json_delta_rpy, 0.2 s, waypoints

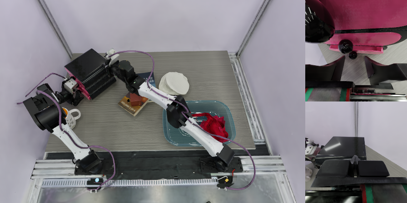R 499 282 200, 64 76 5, 76 -64 -1, 0. L 420 467 37, 75 -48 -47, -61 -77 -18, 67. Camera -182 17 951, 51 0 -86, -1 -100 -1

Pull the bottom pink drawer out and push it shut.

{"right": {"position": {"x": -0.9, "y": -0.9, "z": -29.2}, "rotation": {"roll": -3.8, "pitch": 3.2, "yaw": 0.0}}, "left": {"position": {"x": 9.1, "y": -2.2, "z": 4.6}, "rotation": {"roll": 0.0, "pitch": -1.3, "yaw": -1.1}, "grip": 0.77}}
